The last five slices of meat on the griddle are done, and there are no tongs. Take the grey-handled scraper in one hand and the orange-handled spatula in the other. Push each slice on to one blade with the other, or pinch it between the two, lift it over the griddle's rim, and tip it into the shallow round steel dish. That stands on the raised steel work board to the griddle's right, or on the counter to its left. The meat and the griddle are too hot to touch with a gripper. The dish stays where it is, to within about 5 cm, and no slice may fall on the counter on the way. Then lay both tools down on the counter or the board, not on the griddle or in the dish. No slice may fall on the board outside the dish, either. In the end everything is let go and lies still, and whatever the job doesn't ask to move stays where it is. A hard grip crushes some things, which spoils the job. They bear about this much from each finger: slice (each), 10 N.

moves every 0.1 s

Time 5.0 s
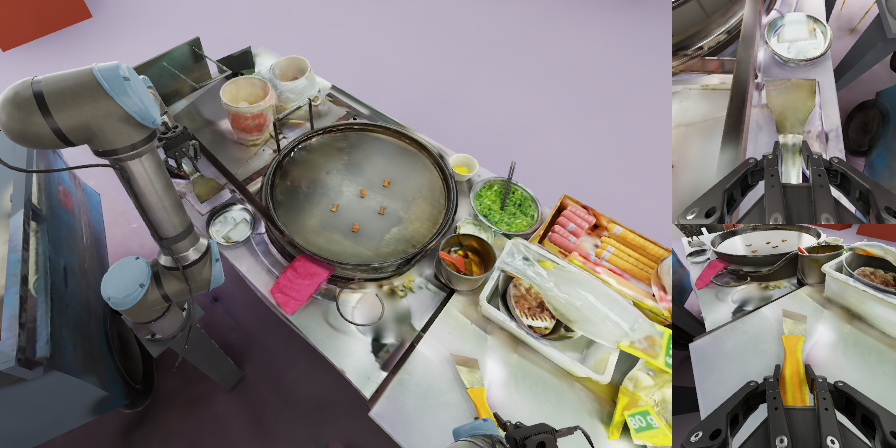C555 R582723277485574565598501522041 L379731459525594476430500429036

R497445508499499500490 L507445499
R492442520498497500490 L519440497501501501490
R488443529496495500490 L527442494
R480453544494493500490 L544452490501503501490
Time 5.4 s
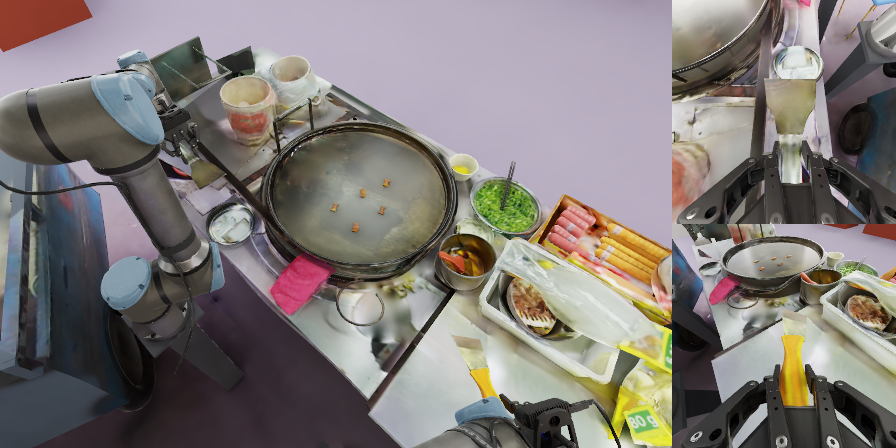C555 R579703284482576562597502526041 L386711458524594476429500429036

R477461553493491500490 L553461488501503501490
R472476563491489500490 L566476485502504501490
R471483567490488499490 L570485484502504501490
R468494570489487499490 L574495482502504501490
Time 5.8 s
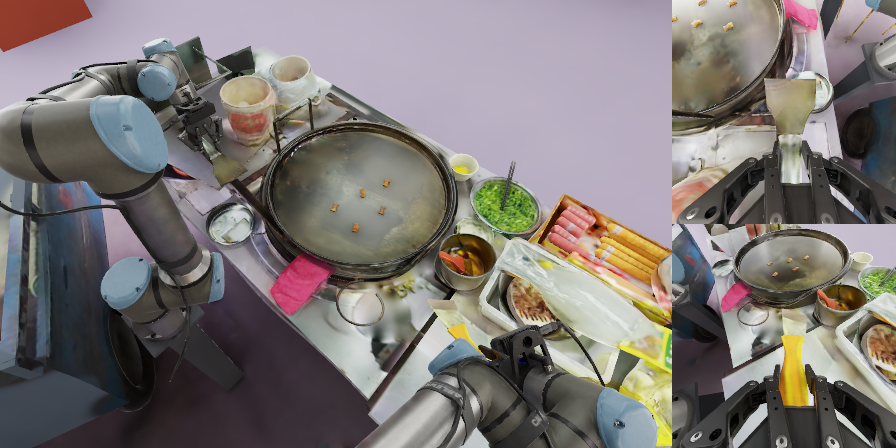C555 R569694306475583550592505538041 L409703453521595476426500433036

R468497570489486499490 L575498483502504501490
R468501571488486500490 L576499486502504501490
R468500572488486499490 L577499489502505501490
R468501572488486499490 L578499494502505502490
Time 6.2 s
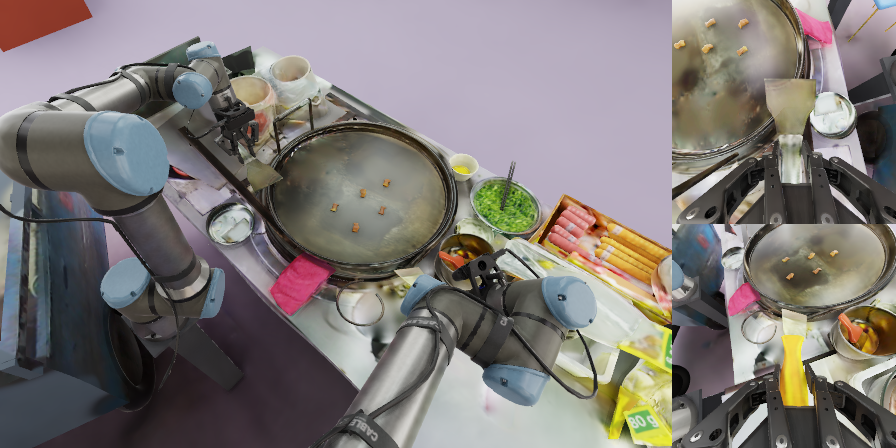C555 R558694332468589533584511553040 L437702448519596477422500437036

R468501572489486498490 L578500497502504502490
R468501571489486497490 L575503500502504501490
R468501571489486496490 L570507501501504501490
R468500572488486496490 L562515503501503501490
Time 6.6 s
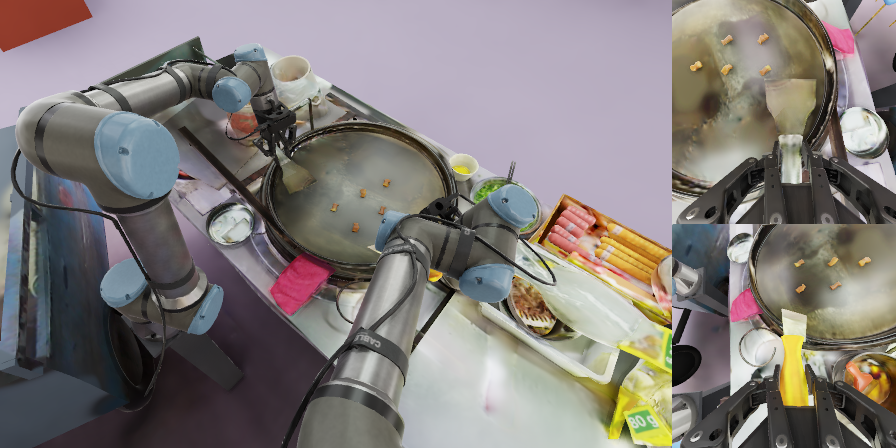C555 R546694358468594514574516565040 L463704448516596478419500441036

R469501572488486496490 L555521505501502501490
R470501570489487496490 L541525506
R470503568490487496490 L533525507501502500490
R472505563492489496490 L521520506
